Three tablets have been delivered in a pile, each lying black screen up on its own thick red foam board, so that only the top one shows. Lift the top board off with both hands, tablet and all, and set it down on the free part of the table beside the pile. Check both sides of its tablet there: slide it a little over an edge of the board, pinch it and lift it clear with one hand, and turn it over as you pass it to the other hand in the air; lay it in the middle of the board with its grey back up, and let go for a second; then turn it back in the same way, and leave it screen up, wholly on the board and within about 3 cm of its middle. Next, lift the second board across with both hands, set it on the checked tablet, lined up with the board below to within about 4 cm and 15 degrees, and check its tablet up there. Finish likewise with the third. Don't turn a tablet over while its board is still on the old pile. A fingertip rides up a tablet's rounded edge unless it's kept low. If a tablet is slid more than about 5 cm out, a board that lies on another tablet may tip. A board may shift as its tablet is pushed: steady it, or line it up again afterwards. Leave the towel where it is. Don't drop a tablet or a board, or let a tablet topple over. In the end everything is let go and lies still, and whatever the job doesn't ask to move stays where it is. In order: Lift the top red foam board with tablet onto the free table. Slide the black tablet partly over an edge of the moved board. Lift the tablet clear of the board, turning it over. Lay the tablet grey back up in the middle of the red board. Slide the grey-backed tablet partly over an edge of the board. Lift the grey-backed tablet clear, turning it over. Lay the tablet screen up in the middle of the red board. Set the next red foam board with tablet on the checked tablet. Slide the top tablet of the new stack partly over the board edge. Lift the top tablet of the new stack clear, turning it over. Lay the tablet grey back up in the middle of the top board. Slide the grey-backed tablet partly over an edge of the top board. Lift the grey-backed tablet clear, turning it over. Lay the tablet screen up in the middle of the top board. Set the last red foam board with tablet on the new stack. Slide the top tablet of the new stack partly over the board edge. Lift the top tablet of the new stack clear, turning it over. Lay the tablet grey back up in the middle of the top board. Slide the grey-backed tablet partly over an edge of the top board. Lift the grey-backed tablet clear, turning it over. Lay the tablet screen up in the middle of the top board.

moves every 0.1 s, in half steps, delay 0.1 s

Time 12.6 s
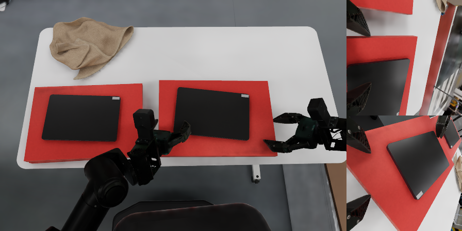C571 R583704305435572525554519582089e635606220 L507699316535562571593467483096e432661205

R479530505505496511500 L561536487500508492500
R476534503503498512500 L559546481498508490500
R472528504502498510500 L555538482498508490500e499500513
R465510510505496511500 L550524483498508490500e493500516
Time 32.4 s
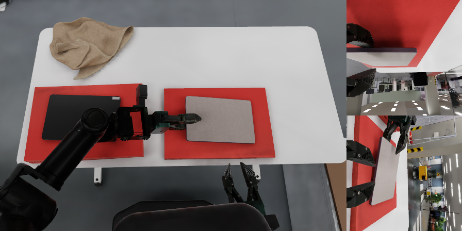C571 R554694277490525596599513507037e620629187 L529702313590542513542409501055e422649246

R498518500495506542500 L519502504502500526539
R498518500493508542500 L515504503502502526526
R496516501493508542500 L511504504503502524514
R494516501493506542500 L497502505503500514505
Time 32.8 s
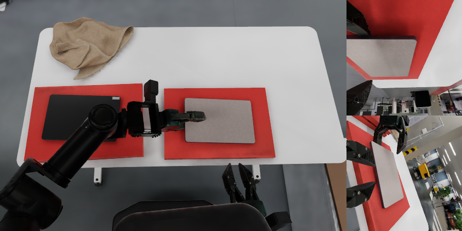C571 R553697277487526596592539502037e617632186 L531705313581557514557418501092e424649248

R496516501493506542500 L486498503501500506500
R494516501493506542500 L476494503
R494516499493508542500 L470488502
R494514501493508542500e491508496 L471474506504502499500
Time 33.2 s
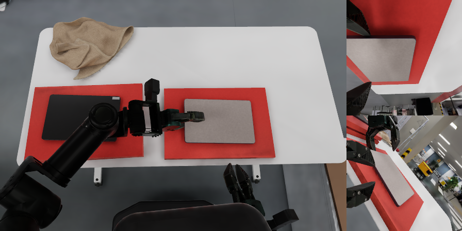C571 R553701277483527595575566495037e615634187 L529705313578561513562421500095e424648248

R492512502493506542500 L477462507504504501500
R494510501493506542500 L498468517517516504500
R492512500493506542500 L517476529529526504500
R493510504495506542500 L541492536538538506500
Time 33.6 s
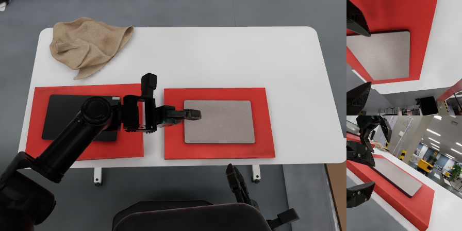C571 R552705276479526594547587486037e615635186 L528700316578561512563424484095e424644253

R495510505495508544500 L554504539543544511500
R497510505493508542500 L560506542546546513500
R497510505492506541500 L560508540545548511500
R496506509497504533500 L558512539545548511500
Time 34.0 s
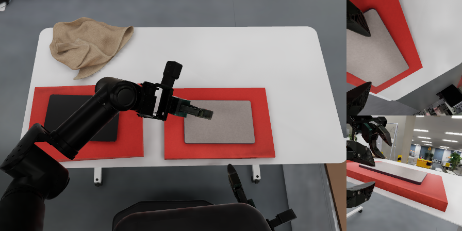C571 R551708276477524594521596481037e615634186 L538701323577563507557437447095e432638265

R497506513497504525500 L557512537546548513500
R496508517499502513500 L553518525543544511500
R494506522 L549524518539540510500
R493504524 L535538503531534510500
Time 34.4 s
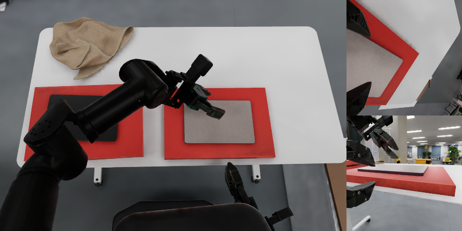C571 R550710279475522594507597479037e615635187 L551705330574567504534467412095e446630274

R493504522 L531538493526530509500
R494502518 L519532492518520506500
R494502511 L511522494511512504500
R495500507e492504493 L502510500507506503500
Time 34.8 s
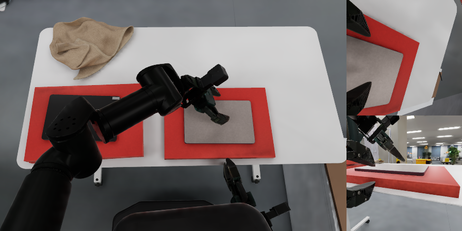C571 R550711282475522594507597479037e614637188 L557711329572570503521482404095e453629274

R497498505 L498504498
R498500502
hold
hold
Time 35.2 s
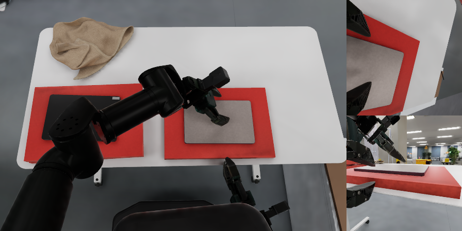C571 R549711282475522594506598479037e613637187 L557711328571570503520483403095e454629274

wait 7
L500512498498498498500
L497528495498496498500
L498530474
L503516456
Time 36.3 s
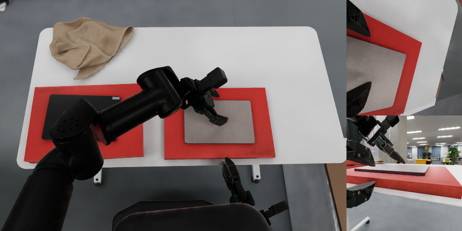C571 R549711282475522594506598479037e613637187 L556714328571570504522483404095e453631273

L505508446
L502512442
L505514438
L504510436
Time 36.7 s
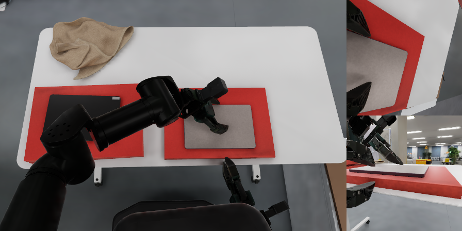C571 R549711282475522594506598479037e613637187 L556715321571570505522484404096e448633271

L504508432
L504506432
L503510438
L503508446
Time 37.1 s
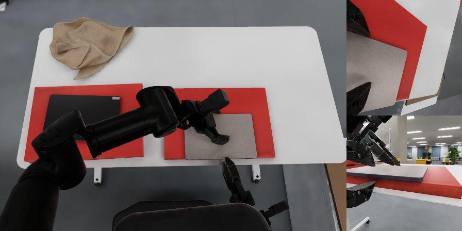C571 R549711282475522594506598479037e613637187 L556715311572570505522484404096e443636269

L502506454
L503506465
L501510469
L502510471
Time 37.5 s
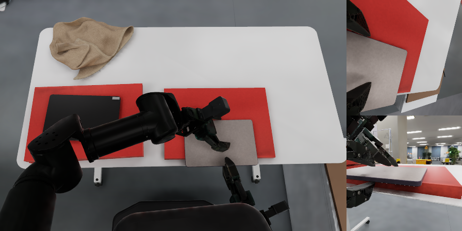C571 R549711282475522594506598479037e613637187 L556715307572570505522484404096e441637267

L501508467
L503512465
L503510467
L501510467
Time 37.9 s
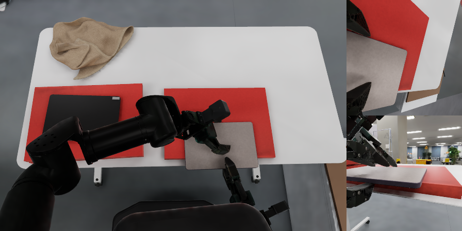C571 R549711282475522594506598479037e613637187 L556715304572569505522484404096e439638266

L501510469
L501510477
L502508479
L502508479
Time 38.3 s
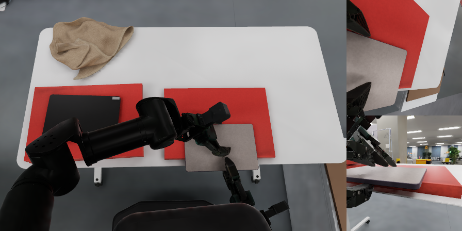C571 R549711282475522594506597479037e613637187 L556715303572569505522484404096e439638266

L500500500500500500500
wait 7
R502498498500500500463 L494490501
R502498498500500500463 L487480505
R499498496500500500471 L466456514495496497500
R501506496498500500485 L450436517492490493500
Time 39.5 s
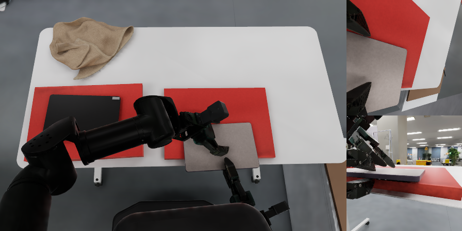C571 R549710282475521594506598480015e613637187 L554712303572570504523483404096e435637266

R503500493500500502486 L416434527483476487500
R503492493505500503486 L397438525475468481500
R501478494515500503487 L378452521469462478500
R503466493524500505490 L374450515466458477500
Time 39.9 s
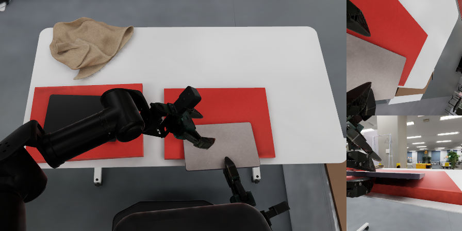C571 R549707282475516595504599485010e613637187 L537699306578562507535465413096e418635260

R500450502523498491491 L377454517467458479500
R499434515522496477491 L386454515467460479500
R496422521516494460491 L416462508469464480500e444494432
R495422526508492443491 L442468505474468483500e461500441
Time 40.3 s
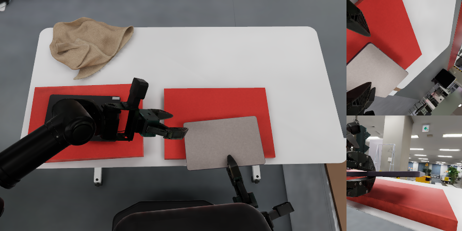C571 R549698283474506596516599499010e614636187 L514689309584551516549439438096e400632247

R497416531507492439491 L474472495476472485500
R497414533509492437491e536466525 L487476497477472487500
R499426533510492434491e534466523 L494476493476474485500
R503434532512492434491 L494476493479476486500
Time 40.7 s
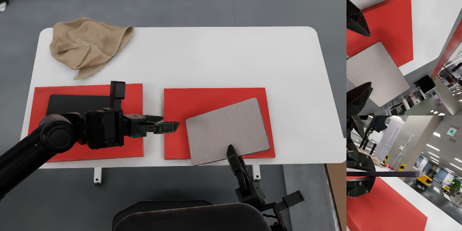C571 R549683289473515595559581504010e621630192 L509683308586545525551423461096e395632237

R503450532512490432491 L492478493479476486500
R500452537515490429491 L494476493479474486500
R500456539517490429491 L494478491477474487500
R498456537518490431491 L497476488476476485500
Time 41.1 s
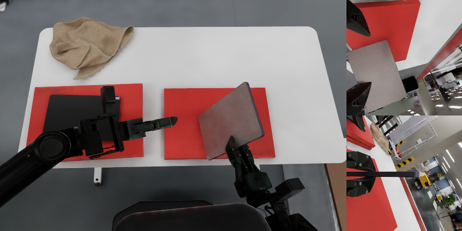C571 R549676295477524594593533514010e627623200 L508677307585540535546412487096e392633230

R500464537518490431491 L507484492479478486500
R498470537518490431491 L517488494481480488500
R498482537520490432491 L532492495483482489500
R496488538522488434491 L542494497486484491500
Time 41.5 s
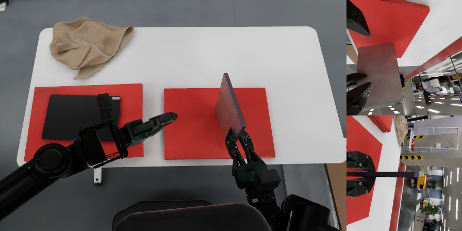C571 R549674301482525595597487522010e630620206 L510674307582538542540408504096e392635225

R496502536522490434491 L536496496490490492500
R495506534522492434491e473550500 L525498494492494493500
R492516530523492438491e465558499 L510502500
R491524526524494442491 L507500496
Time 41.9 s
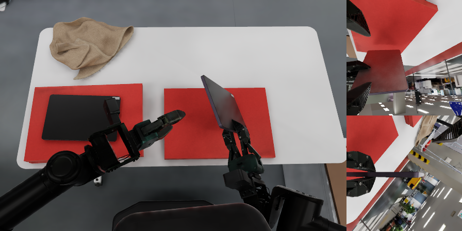C571 R549678308485518597571434523010e626628208 L516674307581537546535407513096e396640224

R493534524522494442491
R490536521521494446491
R492522518516496462491
R492514512511496475491
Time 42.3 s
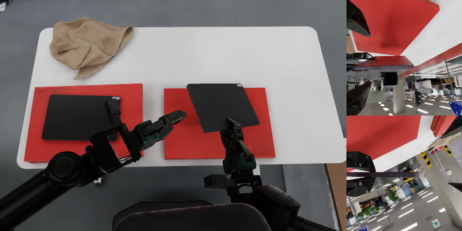C571 R548685311487512598543411517010e620636210 L516674307581537546535407513096e396640224

R495498507508498488491
R499494504
R499488504
R499488504
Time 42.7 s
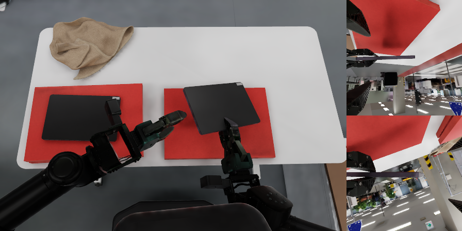C571 R547687312486511598535408515010e618638211 L516674307581537546535407513096e396640224

R499488504
R501488504
R501490504
R500494502
R500494502
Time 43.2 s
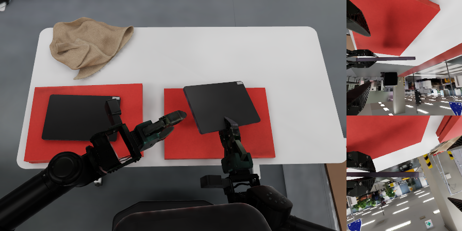C571 R547686312486510599535407514010e618638211 L516674307581537546535407513096e396640224

R500496502
hold
hold
L510504506500502500460
L521510512498502500460
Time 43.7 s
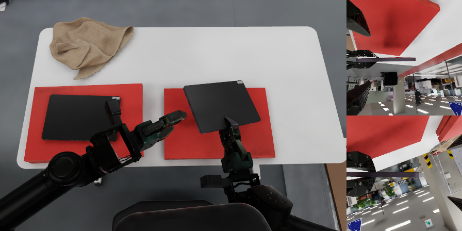C571 R547686312486509599535407514010e618638211 L516674307581537545535407513094e397641224

L542520526498504500460
L558528532498506500460
L555526535498506500460
L546522531498504500460
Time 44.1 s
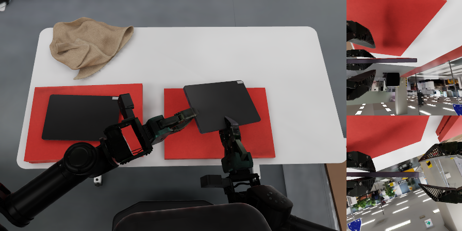C571 R547686312486509599535407514010e618638211 L526679312583538542535407514039e405646230

L525512519500502500461
L511506506500502500474
L500504502500502500488
L498506502498500500491
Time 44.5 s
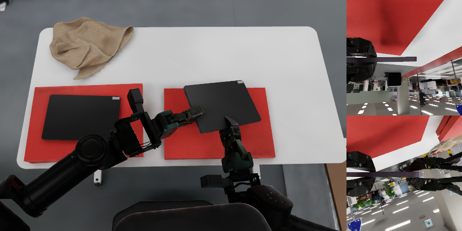C571 R547686312486509599535407513010e618638211 L530679315583537541535407513010e409648234

L498506500498500502491
L498506500500500502491
L498504500
L498504500
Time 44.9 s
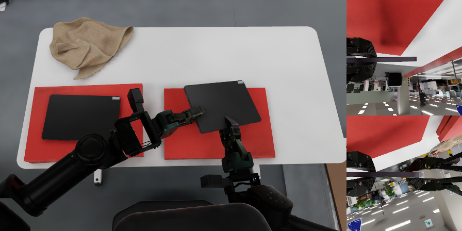C571 R547686312486509599535407514010e618638211 L530679315583537541535407513010e409647234

L498504500
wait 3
R498500498500500500540
R500500498500500500540
R499502496500500500540
R505510493498500498540 L502494502
R507512476496500499539 L504490501
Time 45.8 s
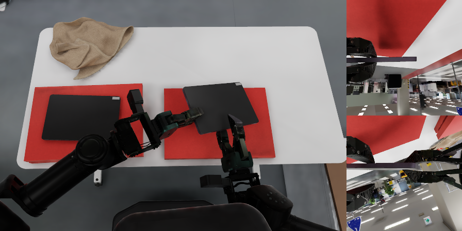C571 R547683312486507599536407511056e618638211 L529682315583539541537408514010e409647234

R510512461496500499529 L504490501
R511516438494500499515 L504492501
R514516423492498500505 L502494502502502498491
R516526413485490514500 L500512500501512494491
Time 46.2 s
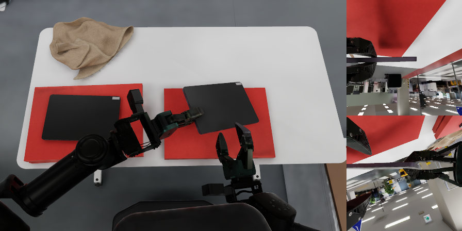C571 R548682305486506599537408511085e621635209 L529681315583538540536408513010e409647235

R517534410481484525500 L494530501502522491491
R528544412475476534500 L485554507503528493491
R529552410468470542500 L485560507504534491491
R535548427474476532500 L488556511503526493491
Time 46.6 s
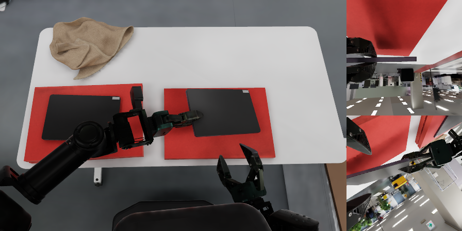C571 R549686286466513593559426532085e630621207 L529689313593530522530405504010e412645242

R530544440479482525500 L488548513501518496491
R520534461485488514500 L495534507500510498491
R518528480492496500500 L497528505
R510518492 L498518502
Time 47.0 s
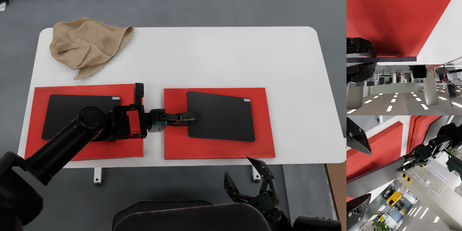C571 R552689279456515588565437543085e633614209 L528696314595528514529404500010e416643250

R508516492 L500512498
R508516492 L500508498
R507516492 L498508498
R507516492 L498506498
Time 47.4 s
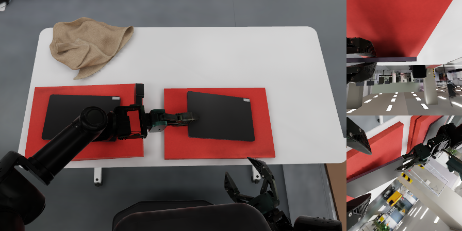C571 R552690279456515588564437543085e633614208 L528697315595528515528404500010e417643251

R505512495 L498506498
R503506497 L498506498
R502504498 L498506498
L498506498
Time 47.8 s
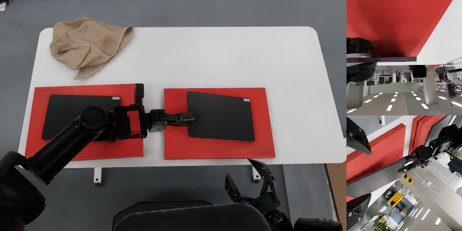C571 R553691278456517588564437544085e633614208 L528697315595528514528404500010e417643251

L500506498
L500504498
L500504498
L500504498
L500504498
L500504498
L500504498
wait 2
R500500502497498503500 L502506498501500504540
R500500502495498505500 L504508499500500510540
R502498508490496510500 L510506500500500518540
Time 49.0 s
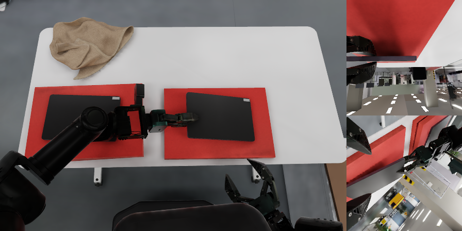C571 R552692278455518588564438545085e633613209 L528699314594531514532405501024e417643251

R498498511485494514500 L513504505501500524540
R501496514483492514500 L518500506504500526540
R499496513483492516500 L520502508504500526539
R501496514483492516500 L517500504501500524526
